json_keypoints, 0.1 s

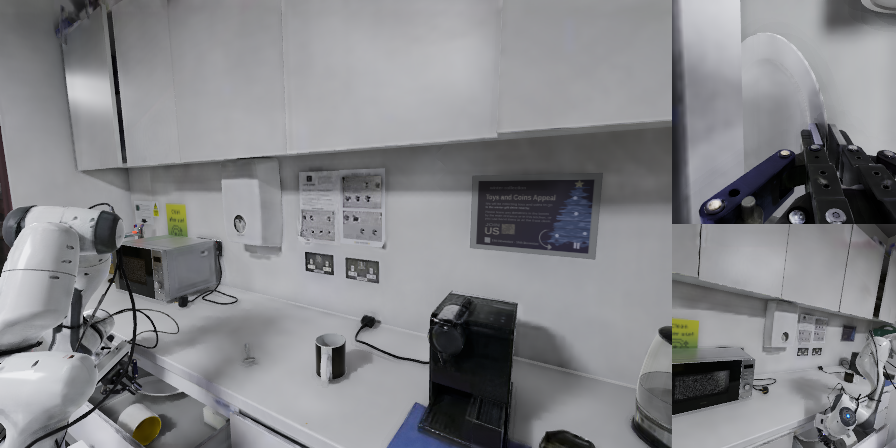R 334 379 -134, 52 -24 -82, -85 -3 -53, 10. Camera -100 -776 551, 80 58 -13, 58 -81 -2
{"arm": {"points": [271.8, 407.9, -34.8, 346.5, 379.8, -125.7, 321.2, 379.0, -141.4]}}

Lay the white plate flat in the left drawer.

{"arm": {"points": [275.9, 411.2, -64.4, 343.9, 383.3, -159.8, 326.4, 382.6, -169.9]}}
